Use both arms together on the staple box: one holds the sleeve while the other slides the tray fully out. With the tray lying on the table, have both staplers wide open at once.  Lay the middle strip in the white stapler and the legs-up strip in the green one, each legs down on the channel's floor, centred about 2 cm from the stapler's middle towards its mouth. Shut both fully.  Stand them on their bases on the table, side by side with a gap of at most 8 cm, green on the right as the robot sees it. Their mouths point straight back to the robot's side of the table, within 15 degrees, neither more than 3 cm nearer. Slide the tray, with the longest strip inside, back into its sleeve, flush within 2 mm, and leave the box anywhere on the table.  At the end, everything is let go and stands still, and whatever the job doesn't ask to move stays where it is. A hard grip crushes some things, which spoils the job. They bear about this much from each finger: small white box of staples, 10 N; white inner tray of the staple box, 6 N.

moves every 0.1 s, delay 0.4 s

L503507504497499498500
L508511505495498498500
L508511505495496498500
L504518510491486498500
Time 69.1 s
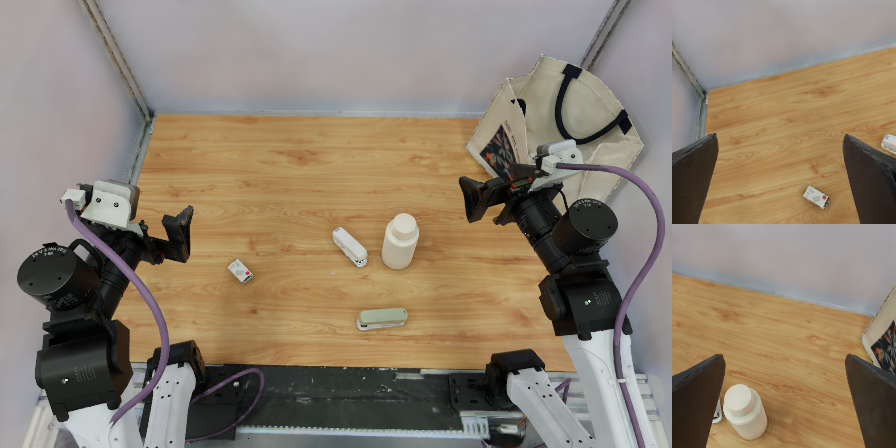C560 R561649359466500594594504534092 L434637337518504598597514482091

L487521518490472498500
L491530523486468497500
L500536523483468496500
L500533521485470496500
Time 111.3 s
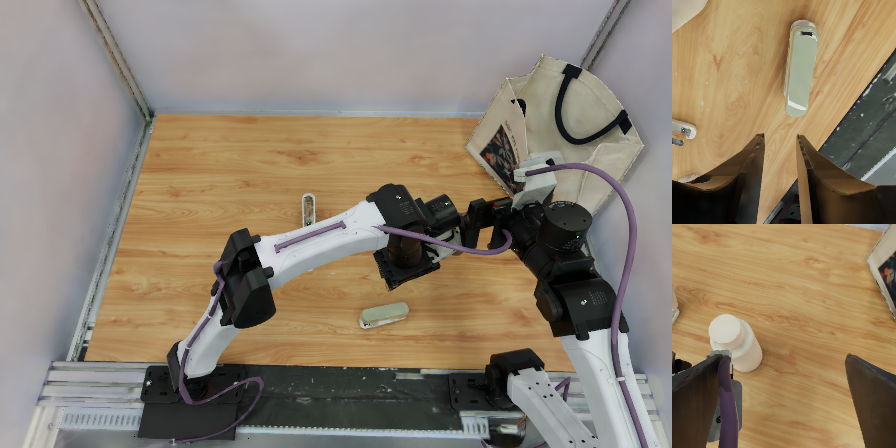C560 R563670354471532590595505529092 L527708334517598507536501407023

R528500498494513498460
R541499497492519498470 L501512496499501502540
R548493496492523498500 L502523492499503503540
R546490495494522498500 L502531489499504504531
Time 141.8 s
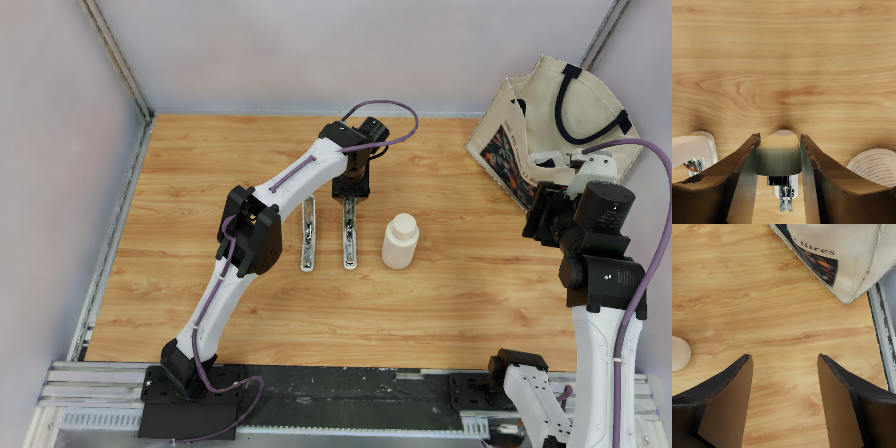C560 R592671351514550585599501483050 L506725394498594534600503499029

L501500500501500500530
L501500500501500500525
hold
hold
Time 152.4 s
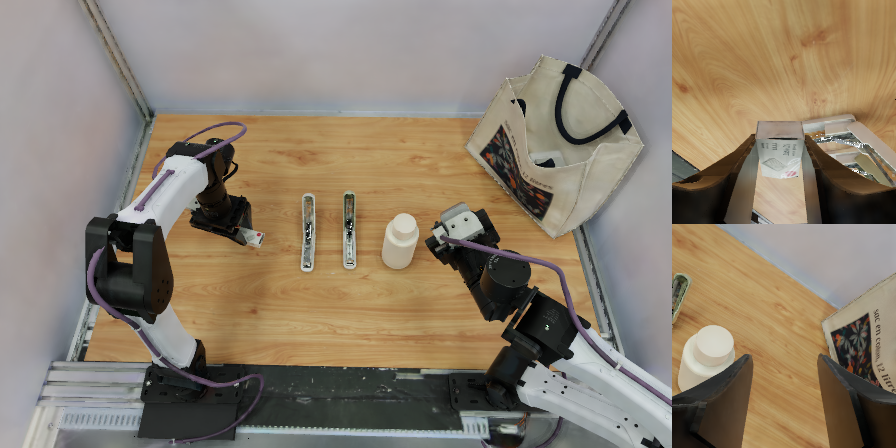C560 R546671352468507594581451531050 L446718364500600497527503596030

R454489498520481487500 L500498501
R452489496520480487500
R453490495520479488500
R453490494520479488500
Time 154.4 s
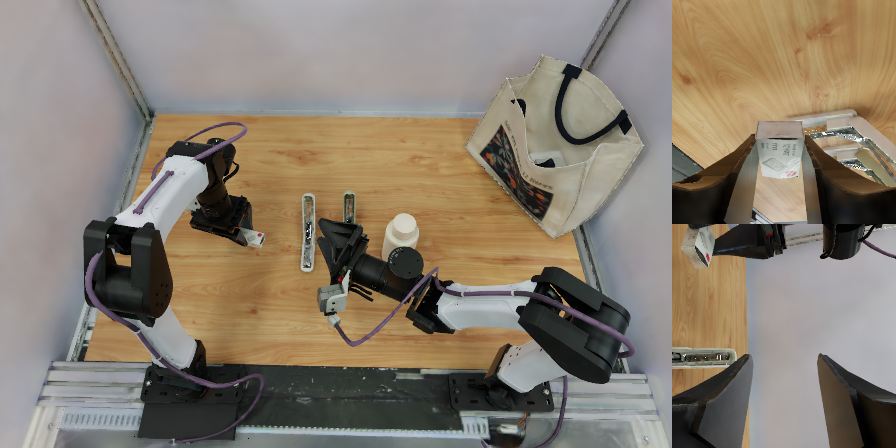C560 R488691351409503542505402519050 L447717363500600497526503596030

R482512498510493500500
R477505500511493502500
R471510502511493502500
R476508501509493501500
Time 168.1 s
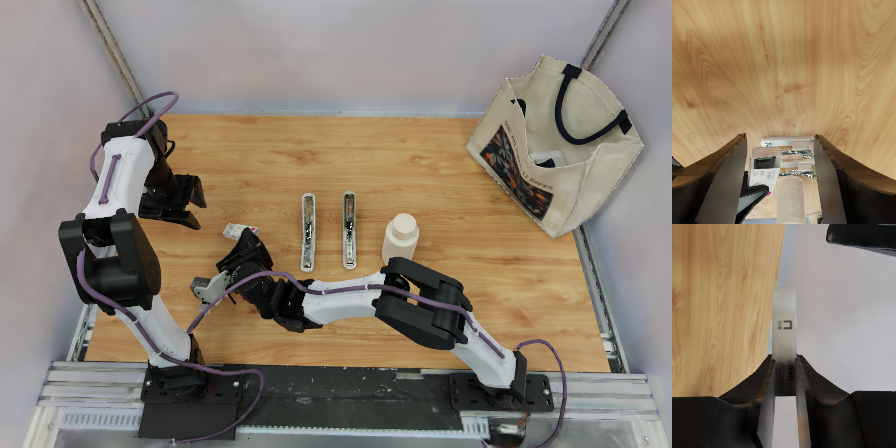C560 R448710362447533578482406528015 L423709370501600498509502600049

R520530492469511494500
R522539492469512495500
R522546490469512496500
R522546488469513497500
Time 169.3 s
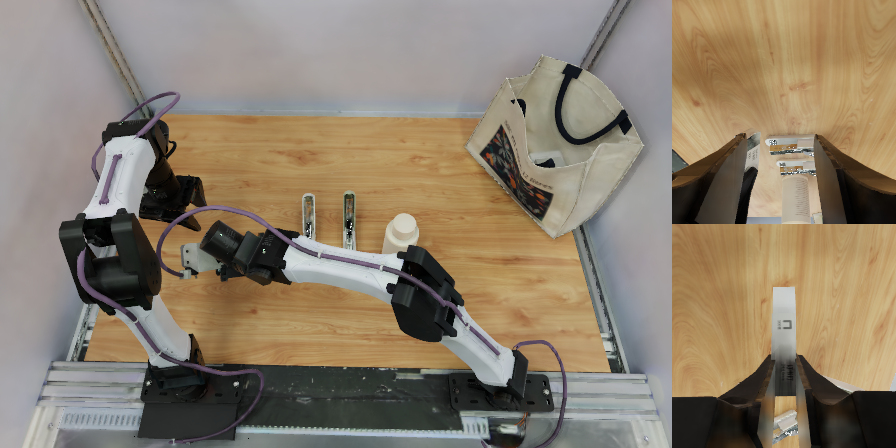C560 R451716355458579545499450586015 L423709370501600497511503599049

R511532489471513504500
R510533491474511504500
R509532492477510503500
R509532492480508502500
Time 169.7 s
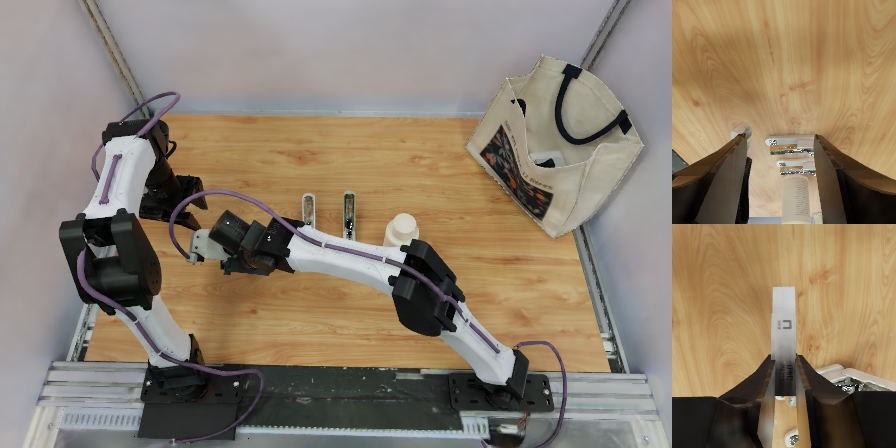C560 R454721353457585531512471595015 L423709370501600497511503599049

R507529493485505500500
R506529495487504500500
R506528497488504500500
R506531499488505500500
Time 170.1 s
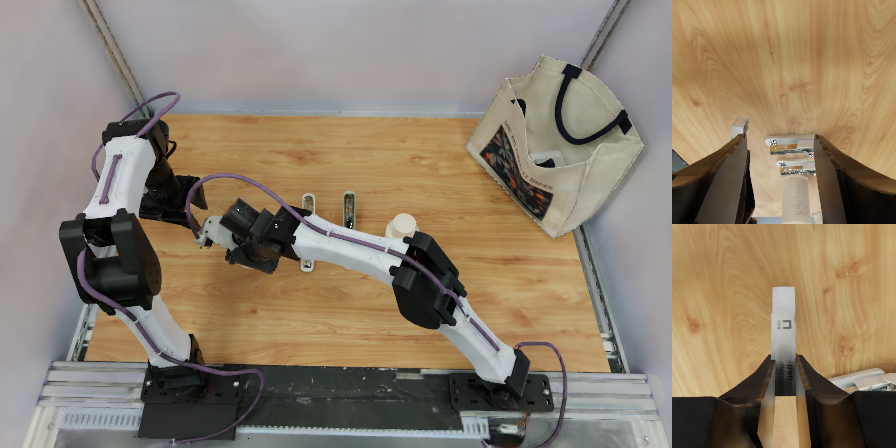C560 R455724352453586519522491597015 L423709370501600497511503599049

R508532500488505500500
R508530500490504499500
R508527499492503498500
R506523498494502498500
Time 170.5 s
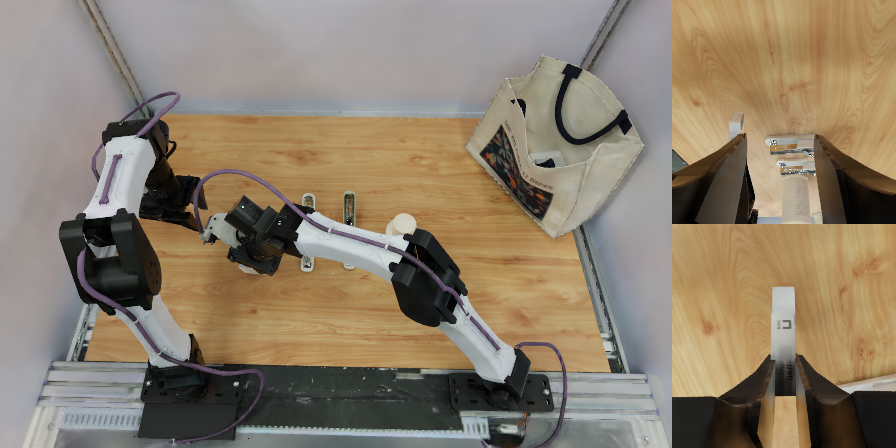C560 R455726351451586514525498597015 L423709370501600497511503599049

R506522497495501497500
R507522498495501497500
R507522498495501496500
R507521498495501496500
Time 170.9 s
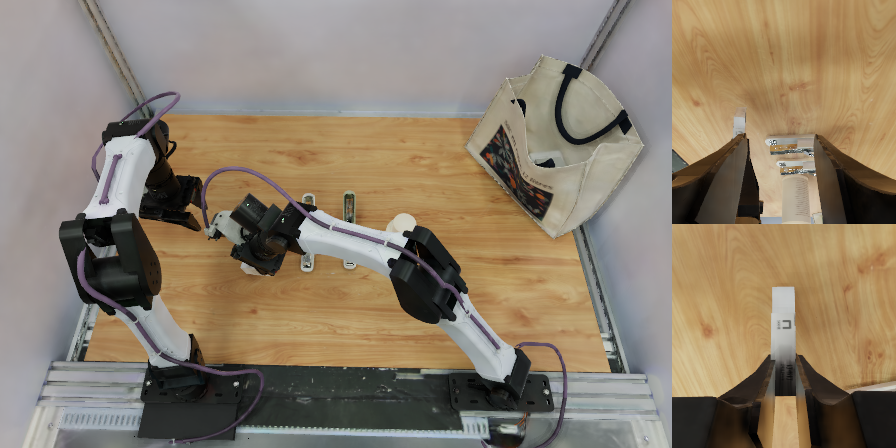C560 R455728352450586511527504596015 L423709370501600497511503599049

R506515500497501497500
R505506499
R502498500
R499495500
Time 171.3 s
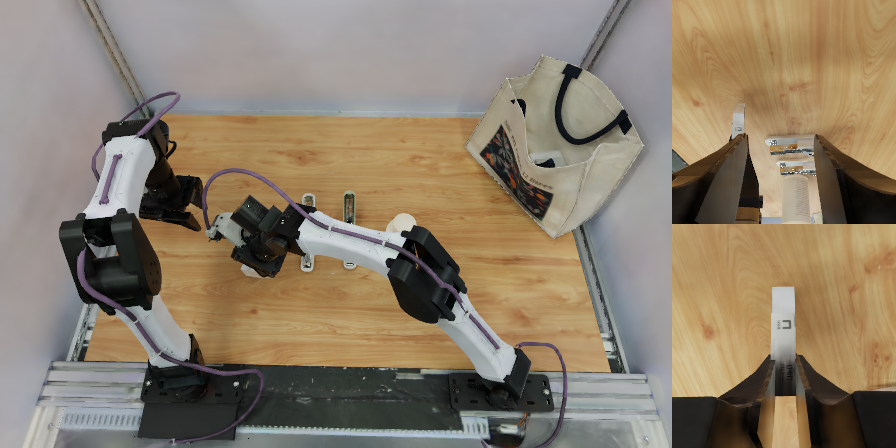C560 R456732351451587509528506596015 L423709370501600497511503599049

R498494500
R498494500
R498494500
R498494500
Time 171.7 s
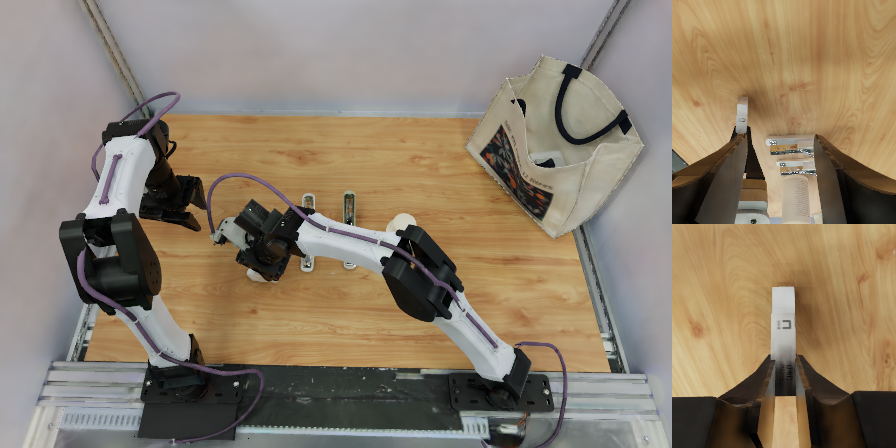C560 R458735351453588507529507595015 L423709370501600497511503599049

R498494500
R498494500
R498494500
R498494500
R498494500
R499495501
R499495501
R499495501
R499495501
R499495501
R499494503494503503495
R499492504488506505507
R500494504482508506500
R504501505478509505500
R507509501475509503500
R507517497473509502500
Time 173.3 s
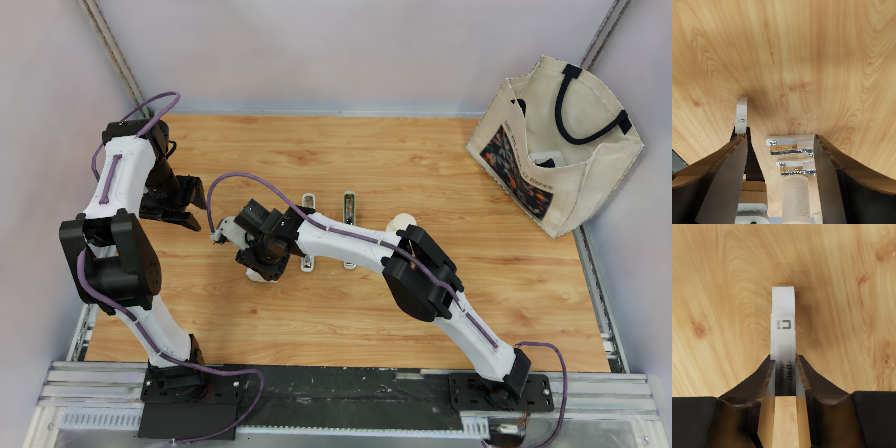C560 R457734351451587506529509595015 L423709370501600497511503599049

R506524493472508501500
R506530492470508500500
R506530492470507500500
R506527494470508501500
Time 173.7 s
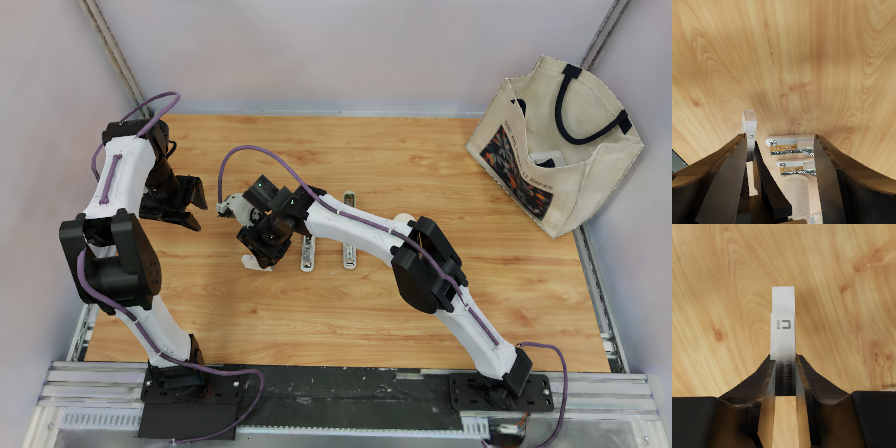C560 R456727356442582499536526590015 L423709370501600497511503599049

R506524493477505500500
R505522492483503499500
R503522491489501498500
R502523491491500497500
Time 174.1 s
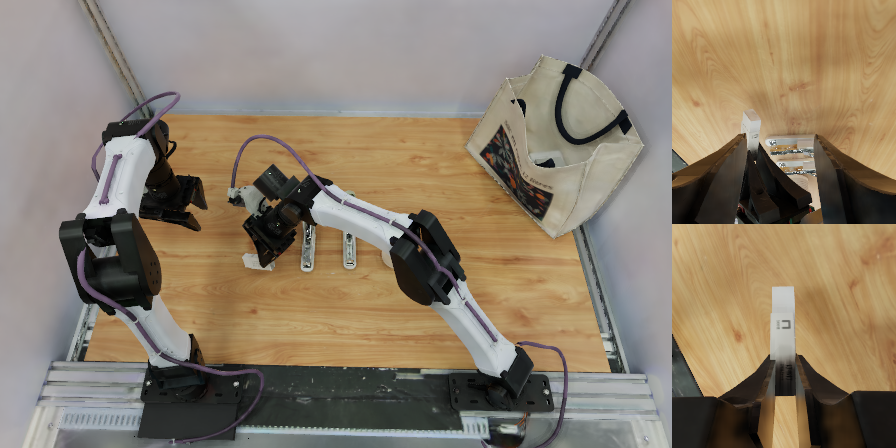C560 R457728356437576486541549577015 L423709370501600497511503599049

R502524492492499496500
R503525493493499496500
R503523494494499496500
R504516495496500497500
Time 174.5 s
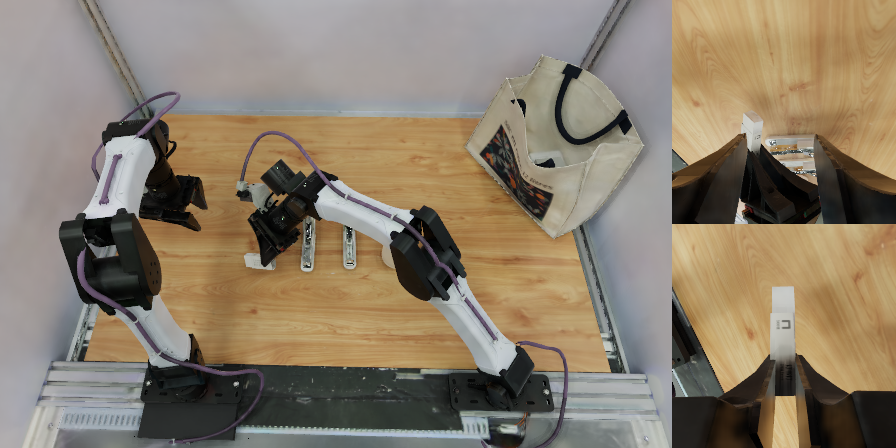C560 R457728356435573481543556571015 L423709370501600497511503599049

R504503495504498503500
R504495496512497508500
R504490496519496511500
R499475504528495515500
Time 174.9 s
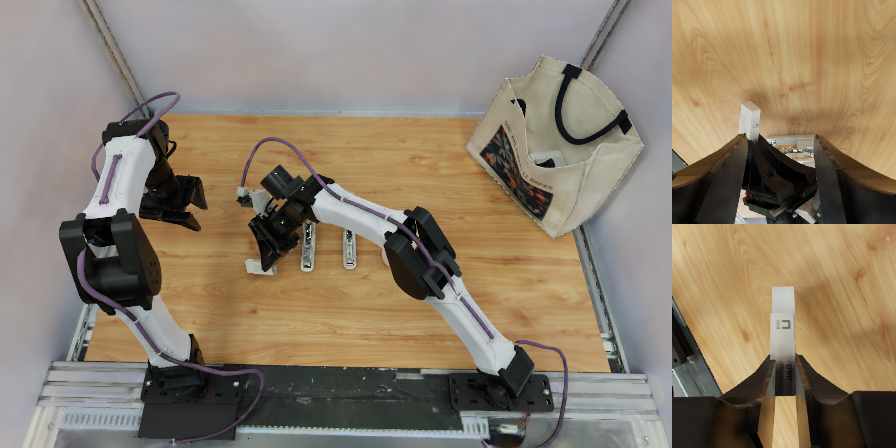C560 R457734355437574477544559568015 L423709370501600497511503599049

R493471509534495515500
R488470510537494514500
R486471510538495511500
R487472510539495509500
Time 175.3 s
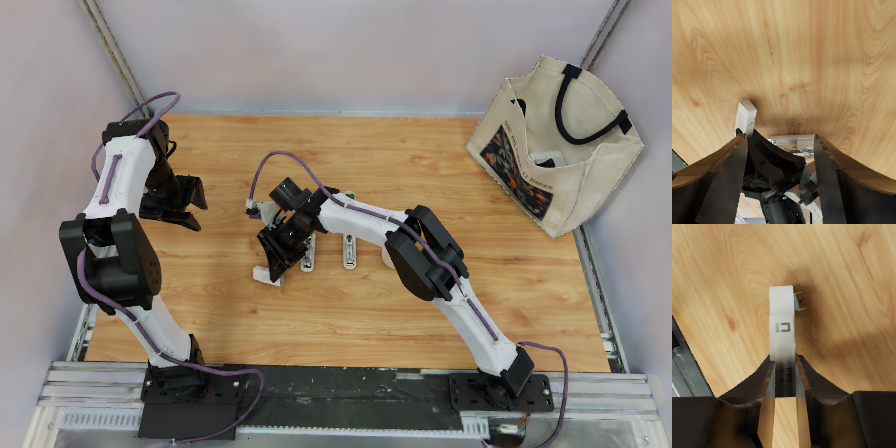C560 R462738351436573477542558569015 L423709370501600497511503599049

R490474511539497507500
R492474512539497506500
R493473513539498505500
R493472514538499505500
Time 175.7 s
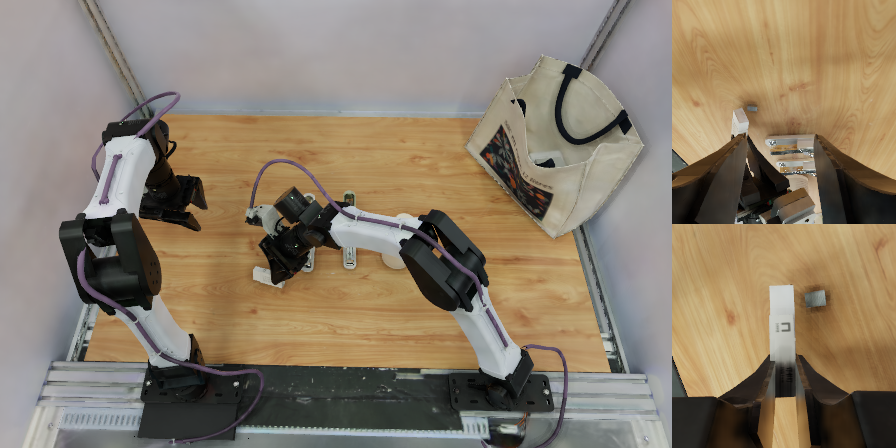C560 R462735349431572490533543584015 L423709370501600497511503599049

R493473516531500505500
R493474517523501506500
R494475518516502506500
R496477516512502505500
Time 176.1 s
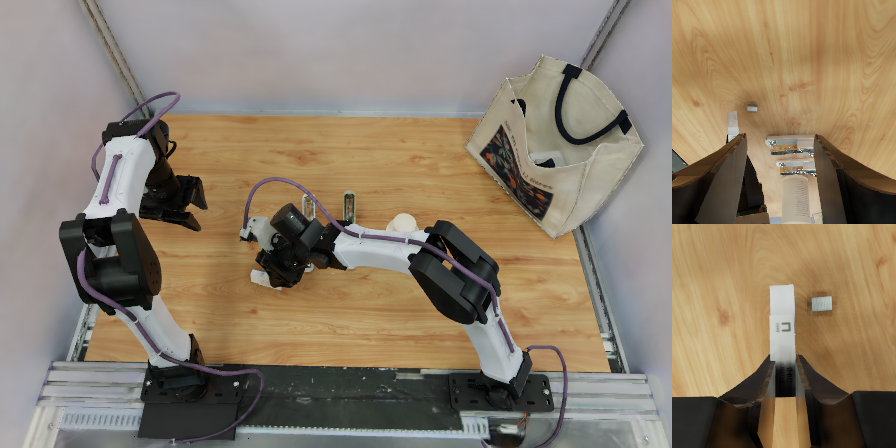C560 R461733347431572508527515595015 L423709370501600497511503599049

R497478513510502505500
R497478511510502505500
R497480509508502505500
R497485507506501503500
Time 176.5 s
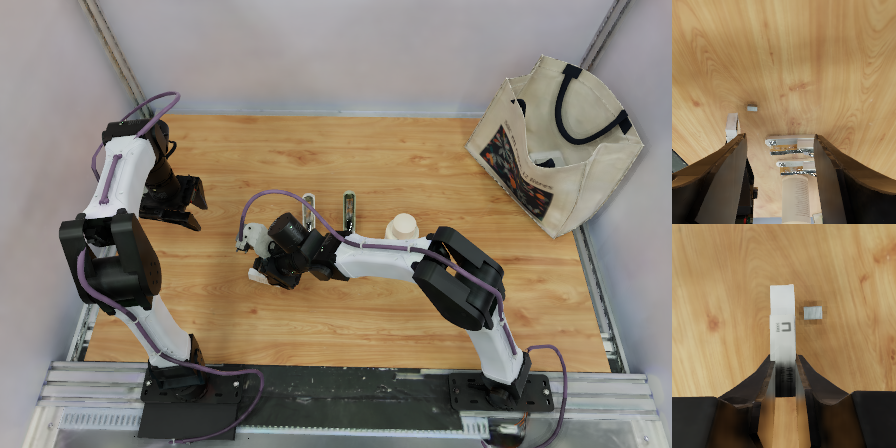C560 R460732348430570515525505597015 L423709370501600497511503599049

R498493503503501502500
hold
R500504498
R500504497
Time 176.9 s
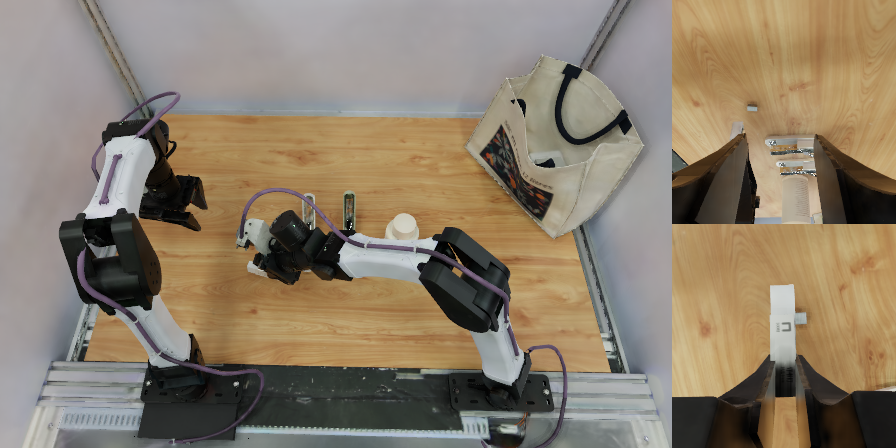C560 R460726351428566521527498596015 L423709370501600497511503599049

R500504497
R500504497
R500504497
R500503498
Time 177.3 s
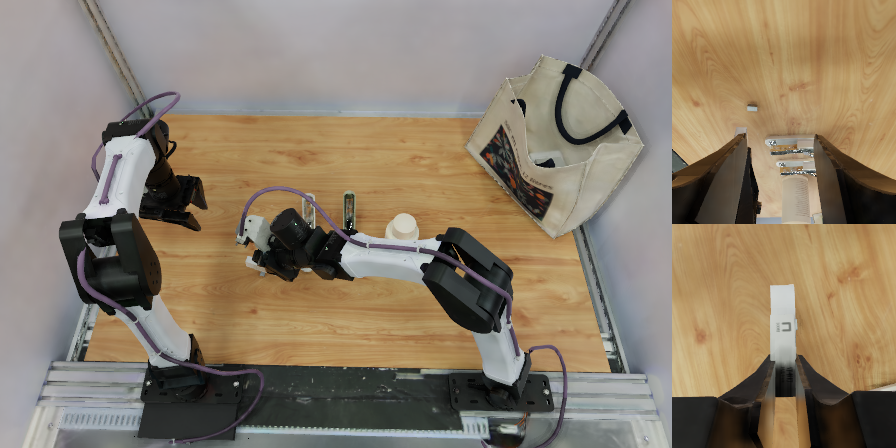C560 R459726351427565523527497596015 L423709370501600497511503599049

R501503498
R501503499
R501503499
R501503499
R501503499
R501503499
R501503499
R500502499
R500502500
R499500502507499497500
R498498504515499495500
R497496506522499494500
R496494509527499493500
R497491514530500493500
R497487519532501493500
R497486521533502494500
R497486521533502494500
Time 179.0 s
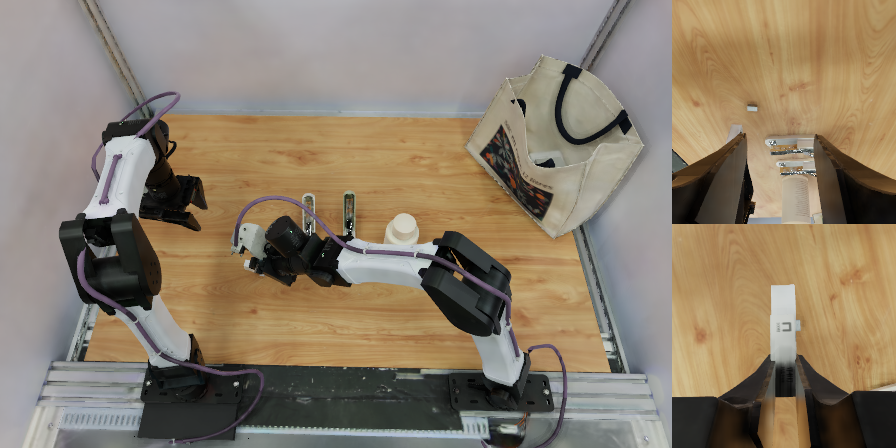C560 R458727349430566528524484596015 L423709370501600497511503599049

R497488520533502493500
R497488520533502493500
R497490520533502493500
R498491519533502492500
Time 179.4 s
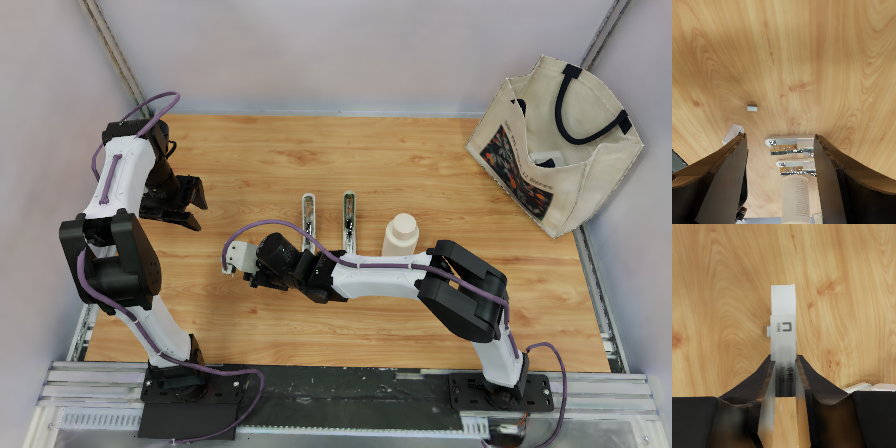C560 R457724351433560544520459589015 L423709370501600497511503599049

R498489519533502493500
R498486518533502493500
R498485517533502494500 L513498496500506500500
R497483516532503494500 L525496493500512500500
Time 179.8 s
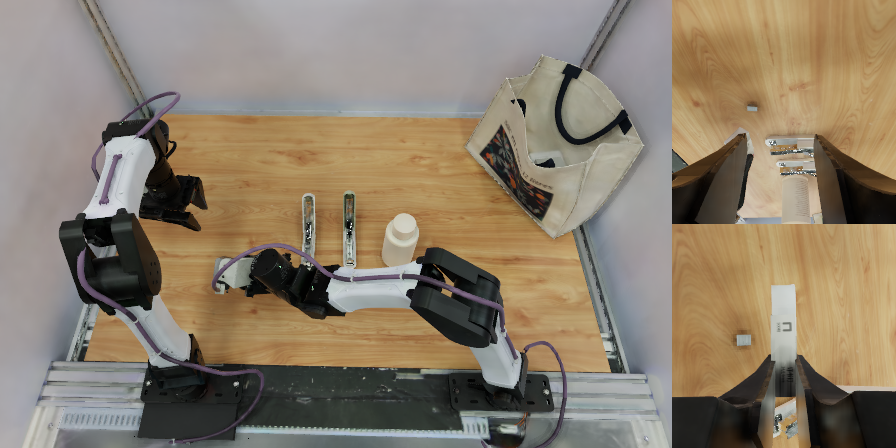C560 R456722353436551558515435574015 L423709370501600497511503599049

R499486513525503496500 L524496493500511500500
R499485512523503496500 L524499490500510499500
R500485511522503497500 L520503489499507499500
R500487510522503497500 L520506488498506500500
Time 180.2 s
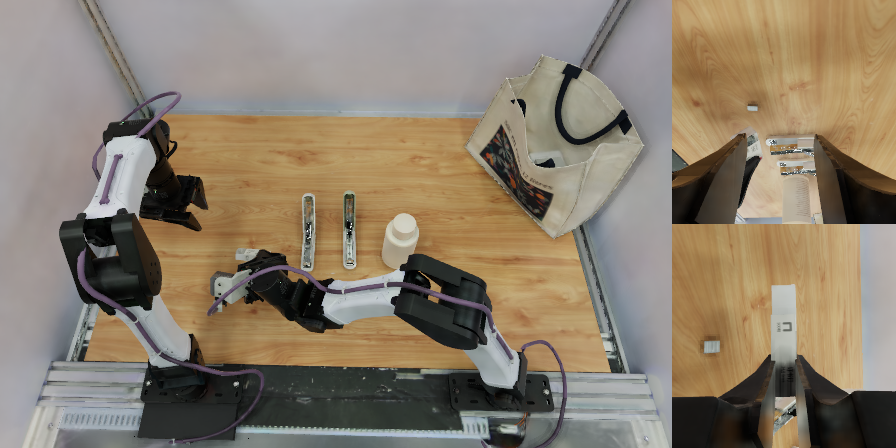C560 R454721356437540567509418557015 L425709370501600497513503599049

R500491508520503497500 L520510488497505500500
R501492506518503497500 L517512489497502500500
R501490506516503498500 L511512490497499500500
R501490506514503498500 L508511492497498500500
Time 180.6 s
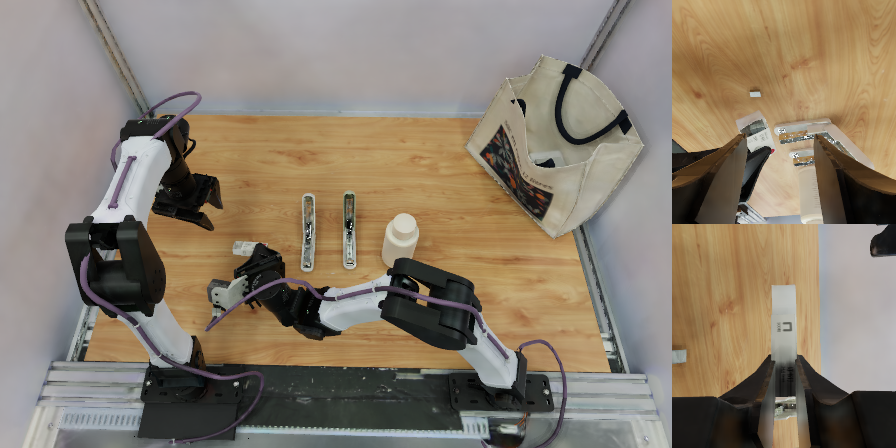C560 R453718358438526574505407537015 L433707368500600499524501597049

R501491505513503498500 L508510493498498500500
R502494504511502498500 L507509493
R500493505516502497500 L505509493498498500500
R499491506521502496500 L502507494498498500500
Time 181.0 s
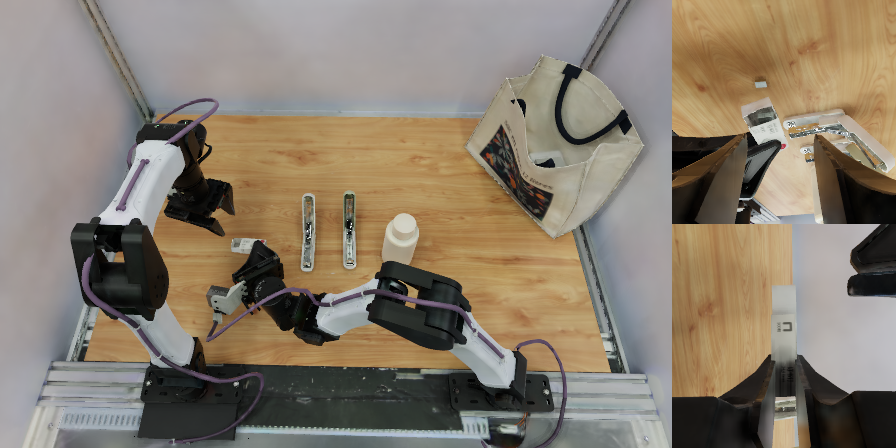C560 R452717359439518577502403524015 L438709366500600498528502596049

R500493506518502497500 L500506495498498500500
R501493505513503498500 L500506494497498500500
R502487504508503501500 L500506494497498500500
R502484504506503503500 L500506494497498500500
